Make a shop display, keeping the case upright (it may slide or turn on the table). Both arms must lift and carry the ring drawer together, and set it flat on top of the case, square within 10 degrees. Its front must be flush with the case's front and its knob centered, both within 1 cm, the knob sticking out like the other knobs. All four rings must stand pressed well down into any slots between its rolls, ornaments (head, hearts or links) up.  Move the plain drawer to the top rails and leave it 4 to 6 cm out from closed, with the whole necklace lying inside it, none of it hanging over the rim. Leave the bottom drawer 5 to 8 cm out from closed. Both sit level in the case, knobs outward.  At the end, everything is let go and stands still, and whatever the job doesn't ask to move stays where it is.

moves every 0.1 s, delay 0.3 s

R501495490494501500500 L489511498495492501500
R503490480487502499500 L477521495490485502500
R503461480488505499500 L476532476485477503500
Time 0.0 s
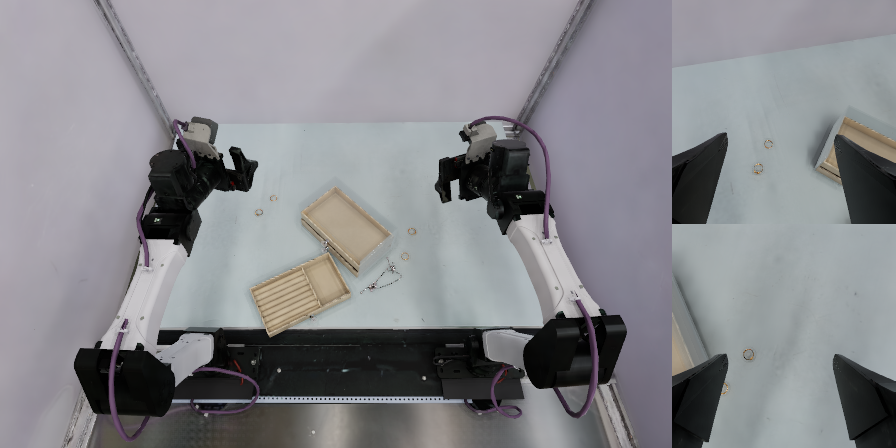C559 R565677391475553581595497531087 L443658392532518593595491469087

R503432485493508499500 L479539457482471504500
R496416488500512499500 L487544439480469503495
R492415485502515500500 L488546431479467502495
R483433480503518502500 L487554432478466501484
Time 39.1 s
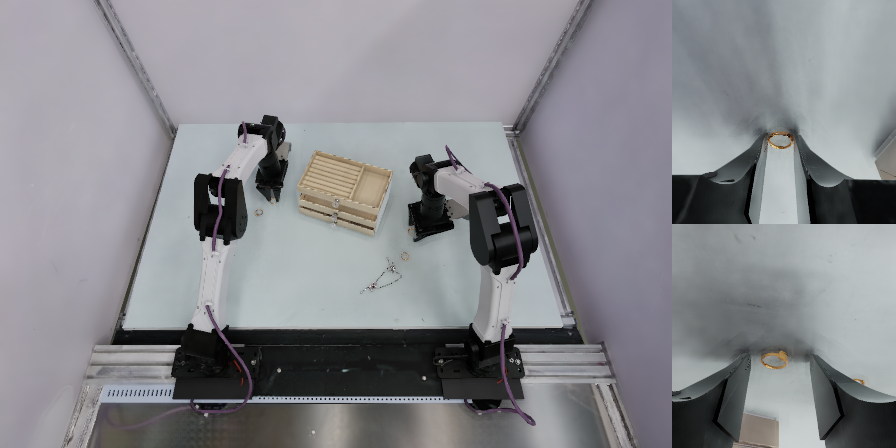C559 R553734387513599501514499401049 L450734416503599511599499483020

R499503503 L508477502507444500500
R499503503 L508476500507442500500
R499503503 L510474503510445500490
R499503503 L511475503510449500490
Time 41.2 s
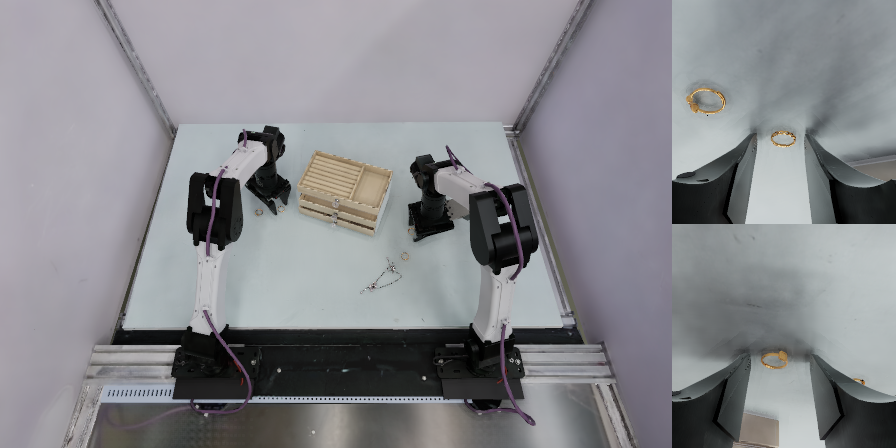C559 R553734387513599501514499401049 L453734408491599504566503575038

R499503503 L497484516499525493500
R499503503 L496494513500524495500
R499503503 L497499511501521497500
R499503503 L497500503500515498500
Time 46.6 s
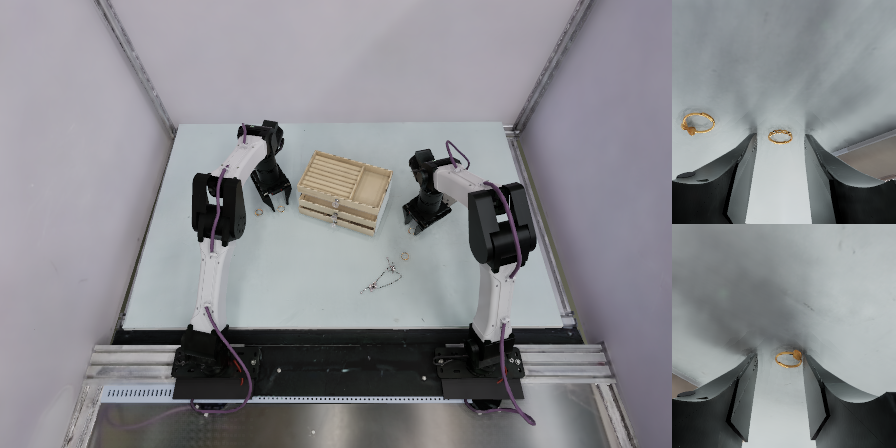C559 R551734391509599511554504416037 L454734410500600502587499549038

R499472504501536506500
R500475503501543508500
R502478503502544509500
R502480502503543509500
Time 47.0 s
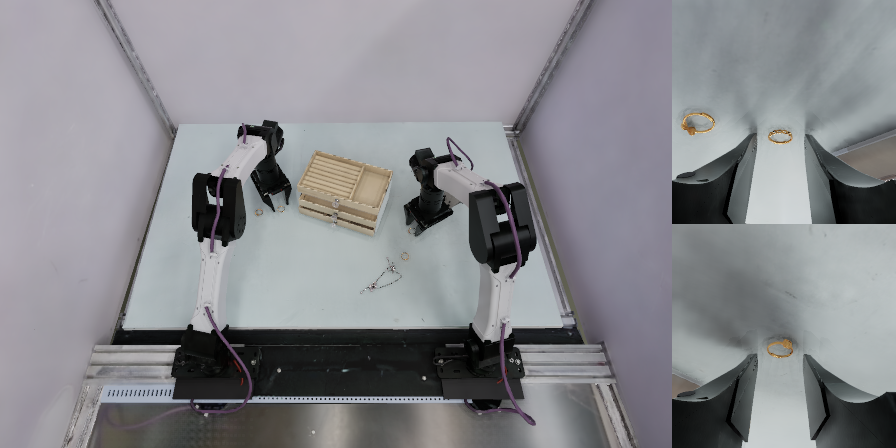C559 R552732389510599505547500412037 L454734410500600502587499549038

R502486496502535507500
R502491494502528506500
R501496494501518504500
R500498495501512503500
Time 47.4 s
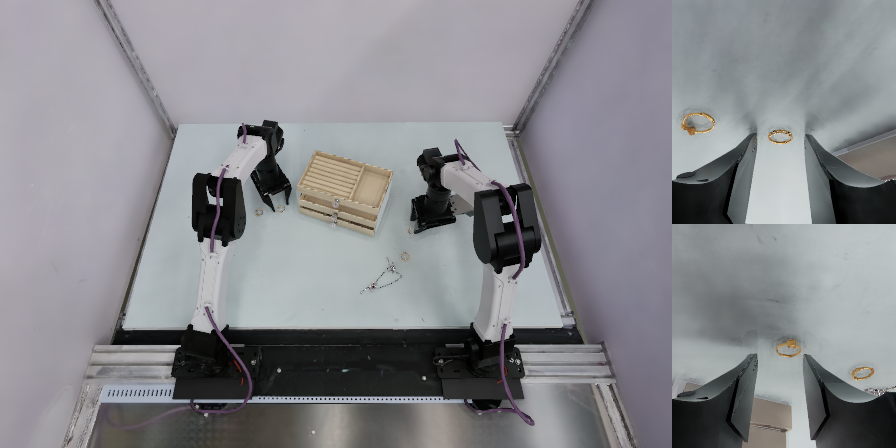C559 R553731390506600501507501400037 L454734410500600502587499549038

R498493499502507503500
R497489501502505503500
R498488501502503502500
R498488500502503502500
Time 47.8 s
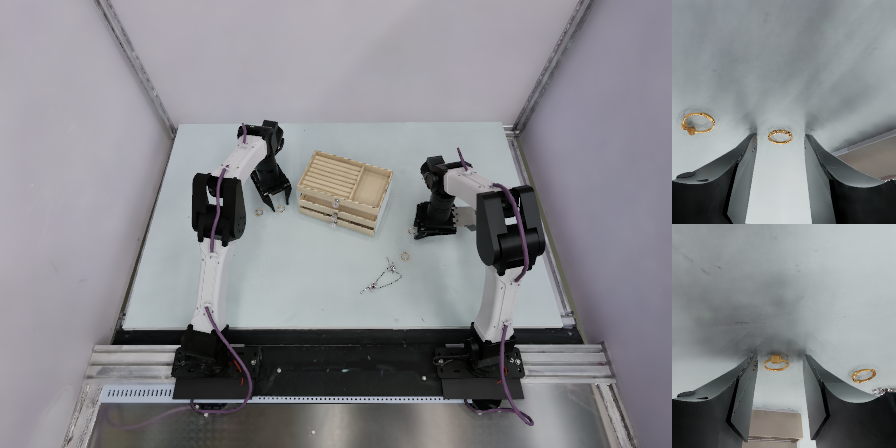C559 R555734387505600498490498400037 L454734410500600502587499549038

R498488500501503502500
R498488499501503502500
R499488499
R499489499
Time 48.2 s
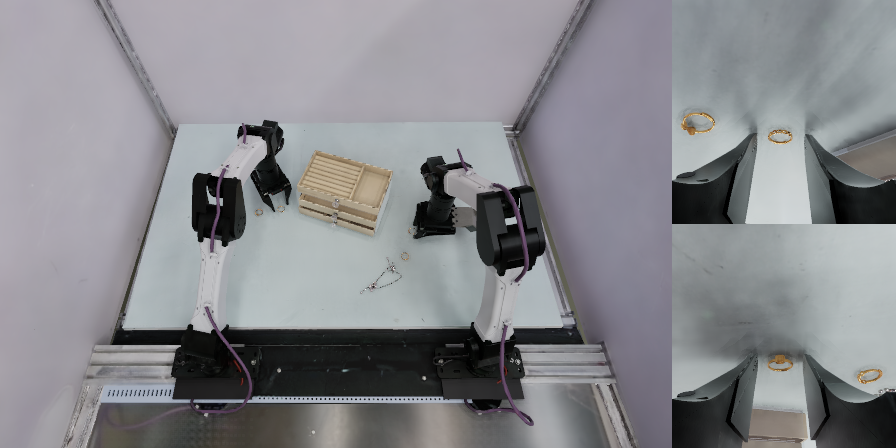C559 R554734387504600499489500401037 L454734410500600502587499549038

R500492498
R500497497
R501500497
hold
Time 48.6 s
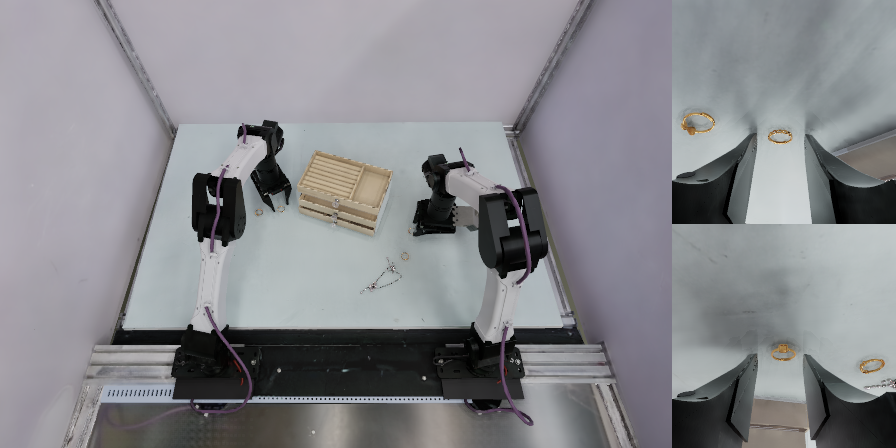C559 R554732388503600501487502401037 L454734410500600502587499549038

hold
hold
hold
hold
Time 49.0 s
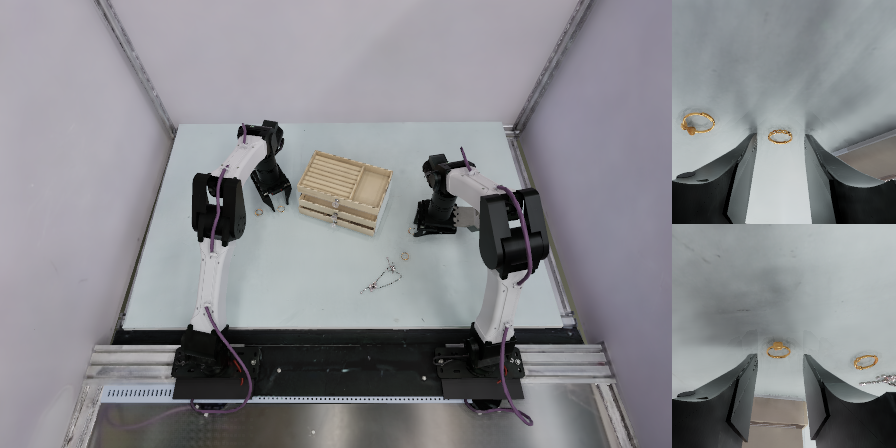C559 R554731387503600500486500401037 L454734410500600502587499549038

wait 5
R499502503 L500502500
R498503505 L500504501
R498505505 L500506501
R498508505 L500507500
R498510504 L500507500
R498512503 L500506501
R499514502 L500504504
R499515501 L501503504
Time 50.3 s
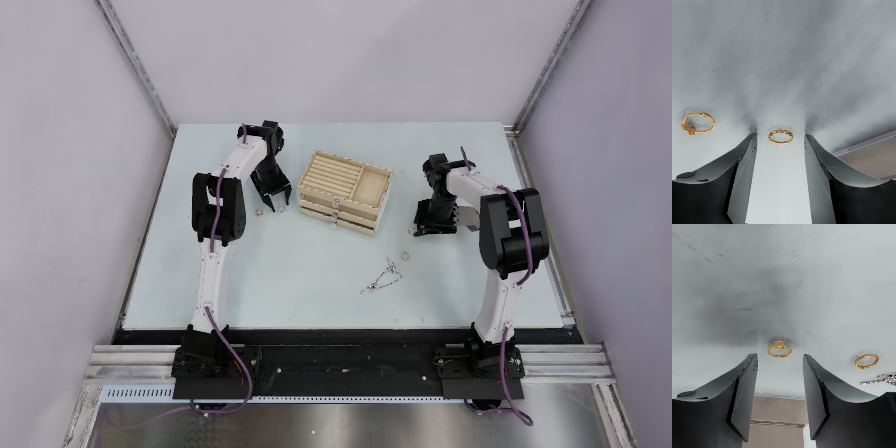C559 R554731387502600500486500401037 L454734409500600501587500549038

R499515500 L501503504
R499515498 L501503504
R500515497 L500502503
R500514496 L500502503
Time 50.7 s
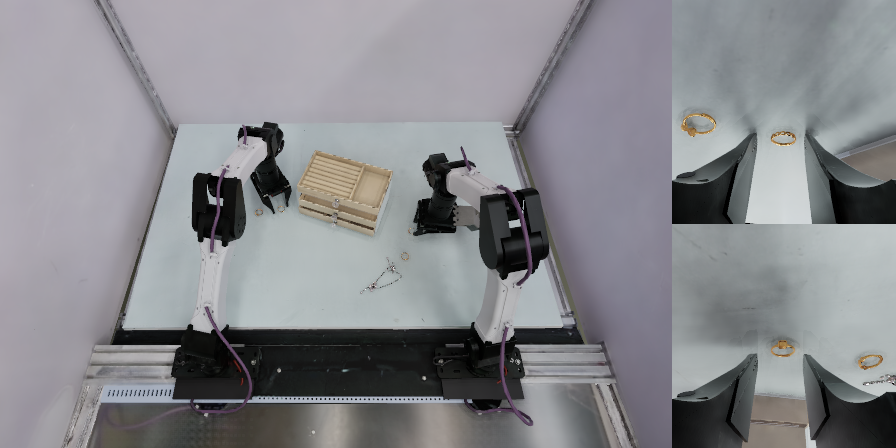C559 R554731388502600501486502401037 L454735409500600501587500549038

R500513496 L501502502
R500509496 L501502502
R499503499 L501502502
L500502502
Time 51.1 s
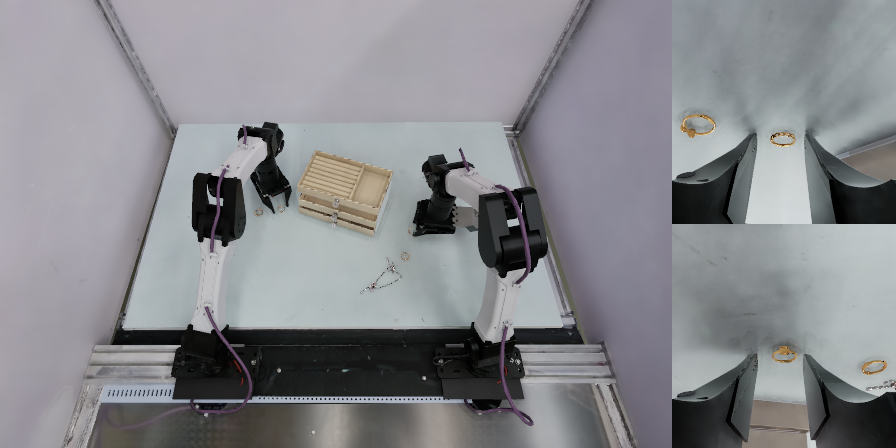C559 R554733388502600501486501401037 L454735409500600501587500549038

L500502502
L500502502
L500502502
L501502501
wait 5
R500501500500500500476 L500501501499499500476
R500500500500500500475 L500500501499499500476
R500500501500500499482 L500500500499499500482
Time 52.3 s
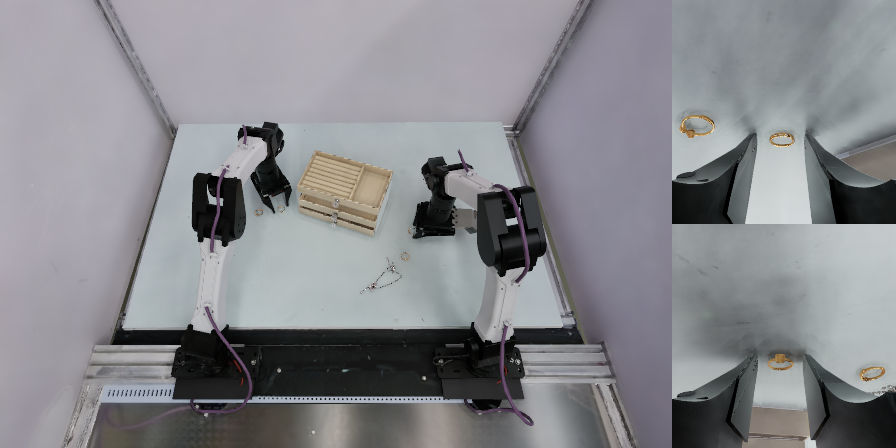C559 R554734387503600500486500401037 L454735409500600501587500549038

R500500501501500499493 L500501499499500500494
R502500496498500499493 L498500493496500501494
R504500491496501498493 L497500487493500501494
R504489491496501498490 L496488480491499502504
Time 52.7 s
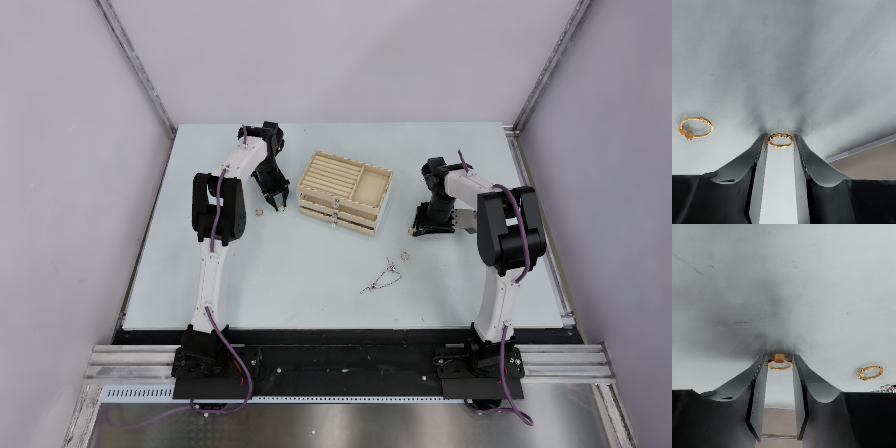C559 R554735387502600499486499401021 L454735410500600502587499549020

R503478492496500498490 L495476475488499502500
R503469495498501499490 L494460491496501505500
R502460498500501499490 L493446511505503507500
R500457505 L504427528521510510500
R499456507505500500490 L513415534532516514500
R500461505505500500490 L527411526538522517500
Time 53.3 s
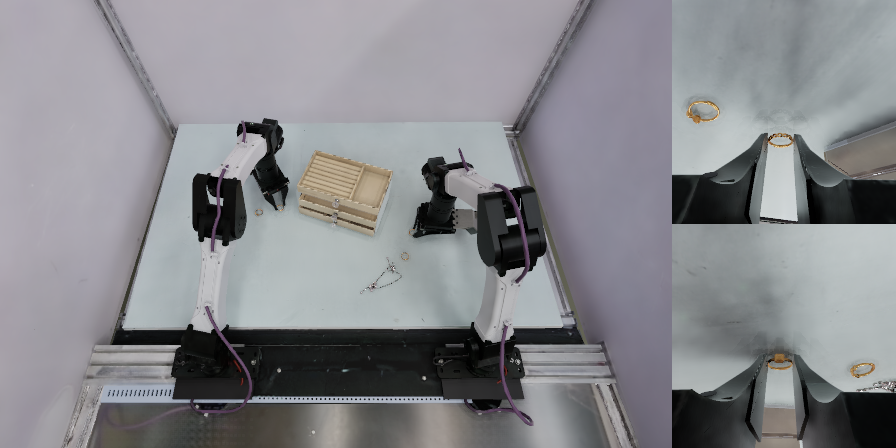C559 R554733386503600496486497401021 L454730410500600501587500549020

R501468502504501500490 L538398526546526517500
R502473500 L539390524552526513500
R501476501 L535392523554525510500
R501476501 L529405522553523507500
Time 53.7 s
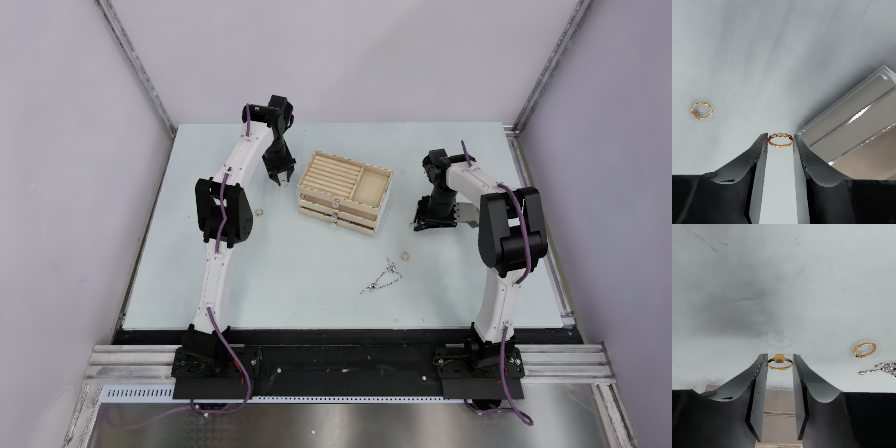C559 R554728388502600498486498401021 L460714420493596528593497535020

R500476502503500500490 L529417523551522505500
R501478502503500500490 L528427522550520502500
R501485501 L531428520549520499500
R501495499 L531428516549520495500
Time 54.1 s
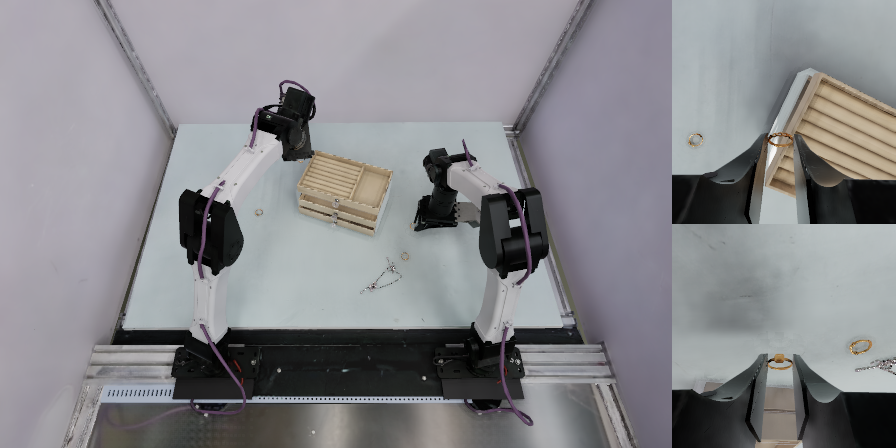C559 R554727387502600497486498401021 L472691422499577564599494509020

R501502497 L532425513549520492500
R500504499 L527441510543518492500
R500504500 L523457506537516492500
R500504501 L523475505529513494500
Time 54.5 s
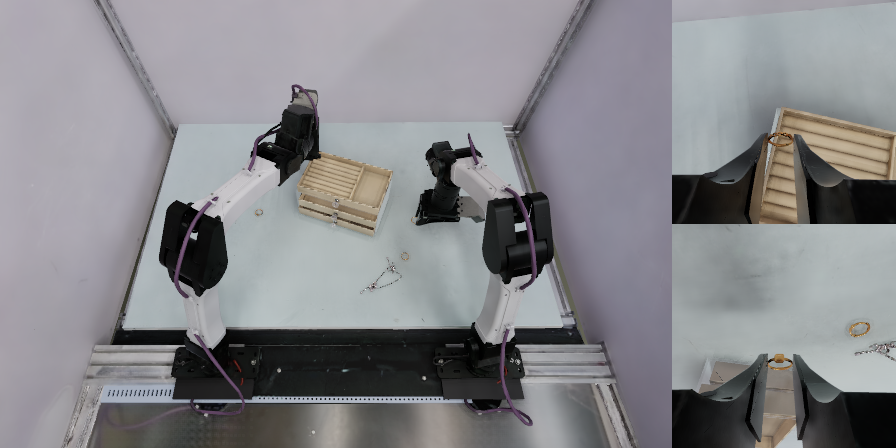C559 R554721388502600501486501401021 L480683426513549586599497487020

R500503501 L522486505523510494500
R500503501 L519500506516507496500
R500503501 L516522504509505498500
R500503501 L511535500503503501500
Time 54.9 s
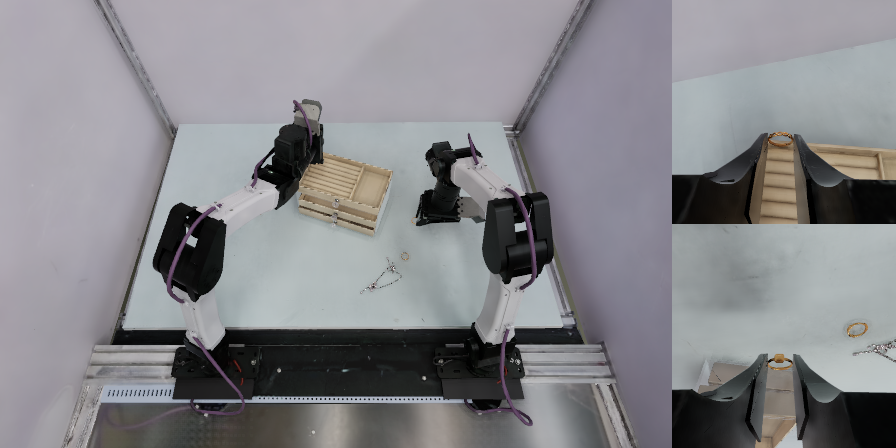C559 R554721388502600500486501401021 L485681429528520594596498472020

R500503501 L507534498500503502500
R500503501 L506514498502502502500
R500503501 L506497499504502500500
R500503501 L506489499505502500500
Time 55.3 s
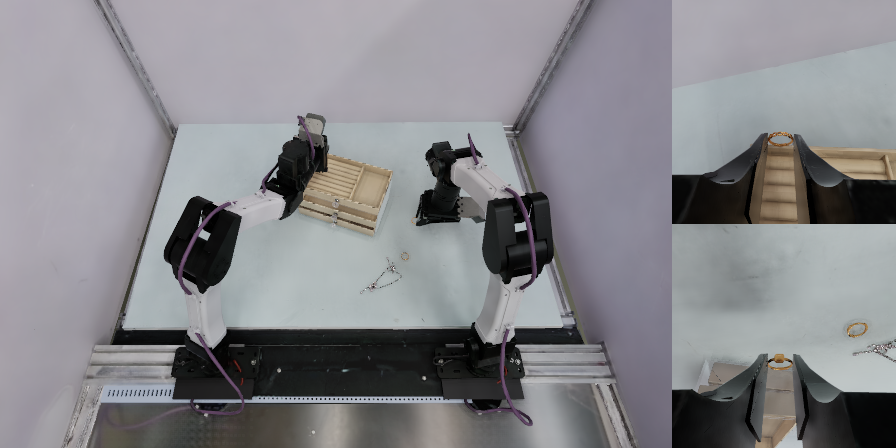C559 R554721388502600500486501401021 L488691430531515594595498469020

R499503501 L505489499504502500500
R499501501 L505492498503502501500
L505494498
L504494498
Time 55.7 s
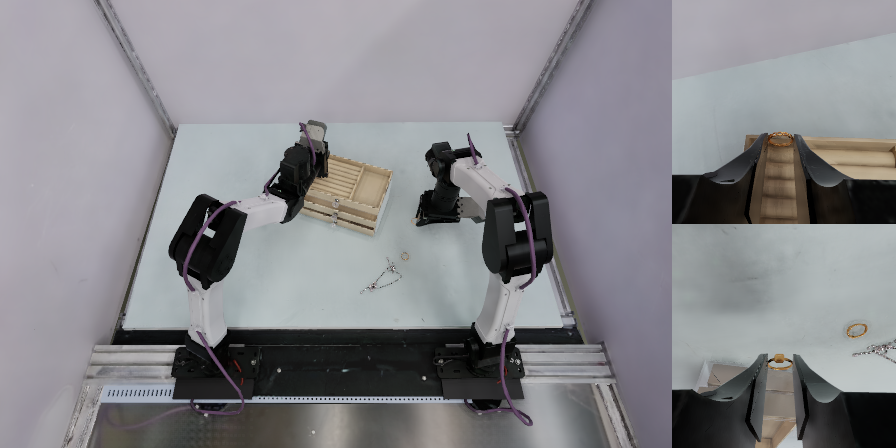C559 R554721387502600500486500401021 L488694430531514594595498468020

L503495498
L501496499
L500496499
L500496500
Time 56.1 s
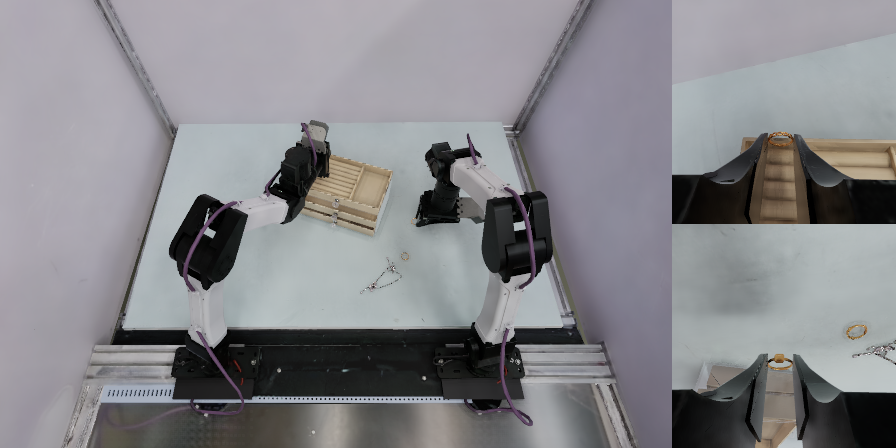C559 R554722387502600499486500401021 L489693430532513594594500467020

L500497500
L500497500
L499497500
L500497500
L500497500
L499497500
L500497500
L499497500
L501499500498500500500
L502501501496500500500
L502504501495500501500
L502506501496500501500
L503502502
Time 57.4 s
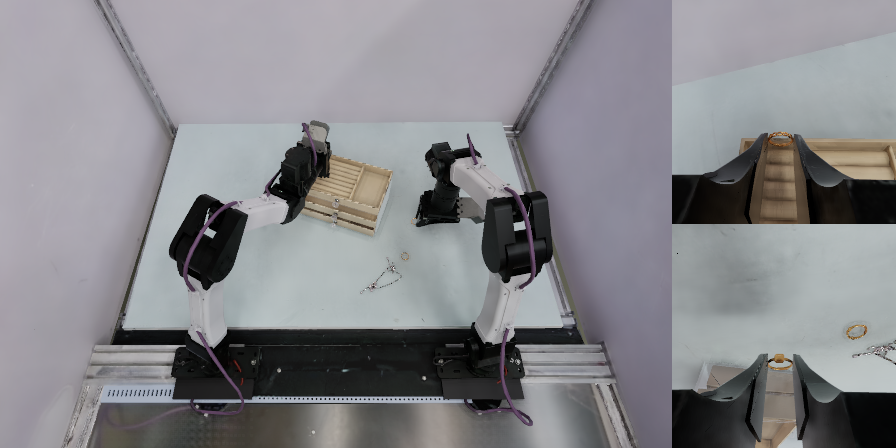C559 R554722387502600499486500401021 L490693429533513593594501467020

L503499503
L503498503
L503498503
L503498503
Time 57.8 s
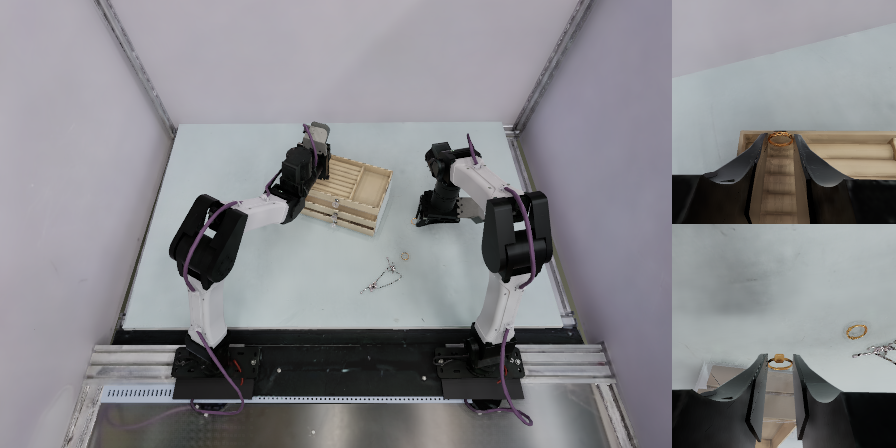C559 R554722387502600499486500401021 L489695429533516593594501467020

L503499503
L502500502
L501503501
L500505500
L500505500
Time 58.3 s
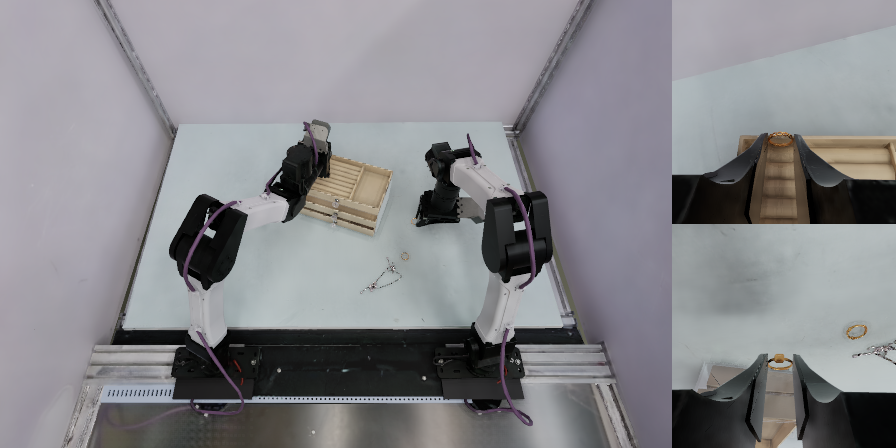C559 R554722387502600499486500401021 L490694430533516593594501466020

L500504500
L500504500
L500504500
L500508498497500501500
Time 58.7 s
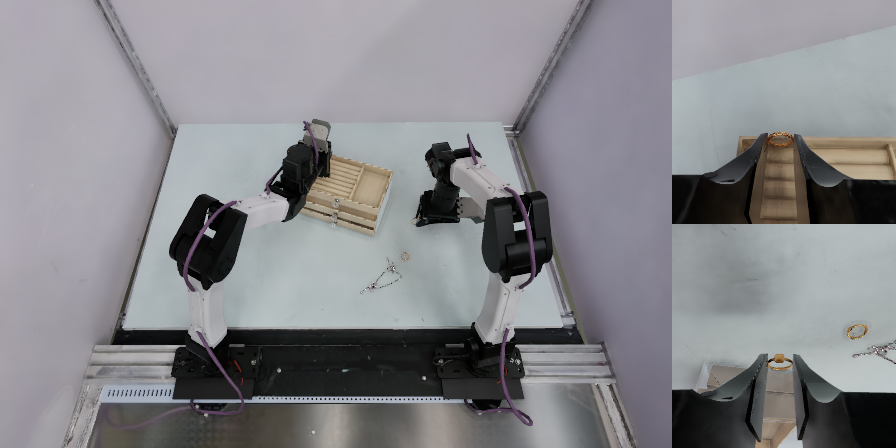C559 R554722387502600500486500401021 L490694430533516593594500467020

L500512497495500502500
L500515496494500502500
L499515496494500502500
L499514496495500502500
L499513496495500502500
L499513497495500502500
L499513498495500502500
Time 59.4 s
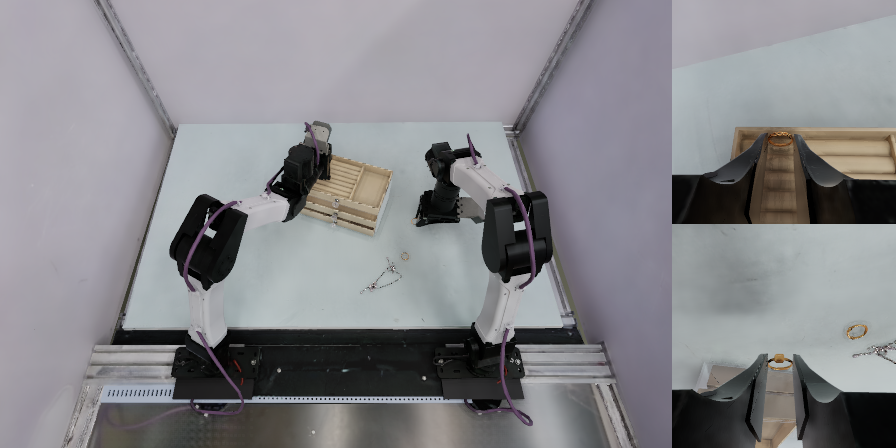C559 R554722387502600500486500401021 L490697428533521592594500466020

L499513499495500502500
L500513499495500502500
L499514498495500502500
L498515497495500502500
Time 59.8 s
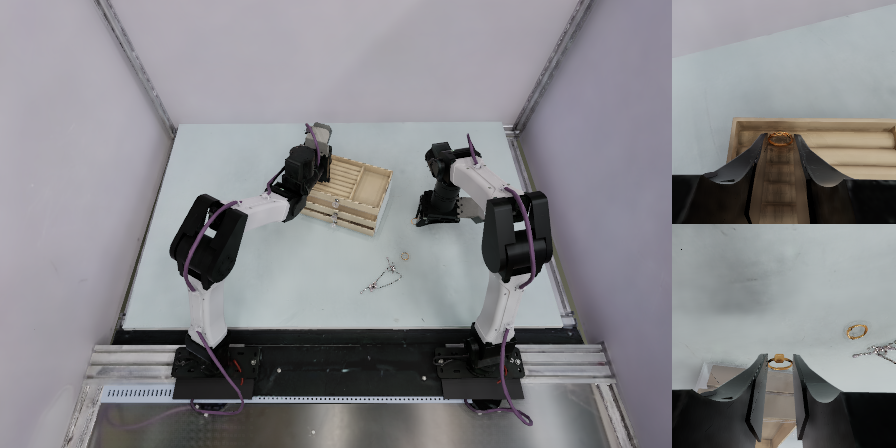C559 R554722387502600500486500401021 L490699428532525591594500467020

L498514497495501502500
L498513497496501502500
L498513497496500502500
L498512498496500502500
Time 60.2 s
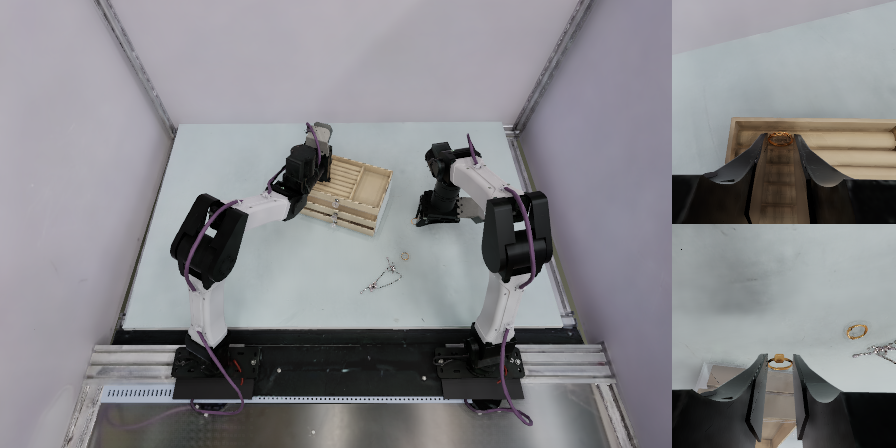C559 R554722387502600500486500401021 L490700428532526591594499467020

L498511498497500502500
L498510498497500502500
L498508498
L498508499
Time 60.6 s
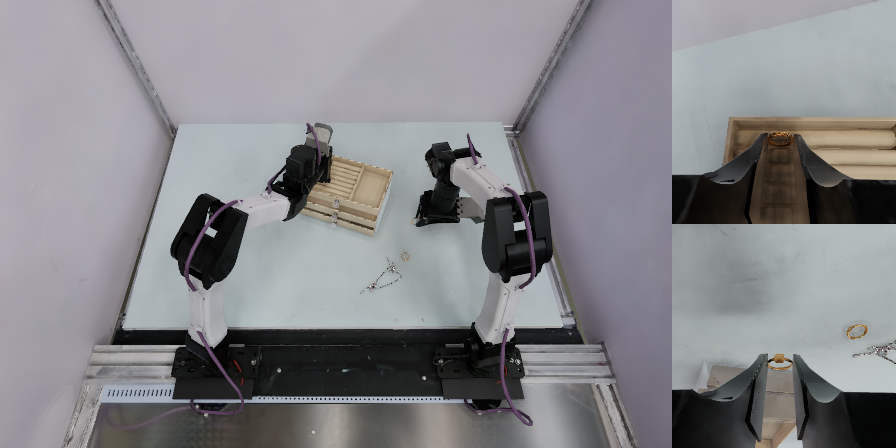C559 R554722387502600500486500401021 L490701428533527590594499466020

L498507499
L498507499
L498507499
L499507498
L499507499
L499507498
L499507499
L499507498
L499506499
L499506499
L499506499
L499505499
L499505499
L499505499
L499505499
L500505499
L500505499
L500504499
L499504499
L499504499
L499504499
L500503499499500500514
L500502499500500500513
L500499500501500500511
L497496501502499500500
